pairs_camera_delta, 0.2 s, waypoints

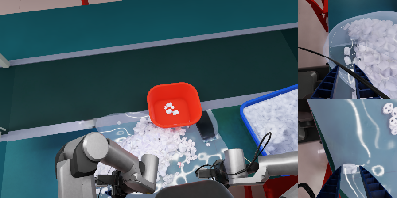R 314 363 1027, 0 42 91, 0 -91 42, 40. L -175 377 936, -63 42 65, -8 -87 48, 30. Camera 1102, 0 -42 -91

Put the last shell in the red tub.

R: position x=+0 y=+3 z=+4 rotation rx=-0.2 ry=+0.0 rz=+0.1 | L: position x=+0 y=+0 z=+0 rotation rx=+0.0 ry=+0.0 rz=+0.1 grip=-1
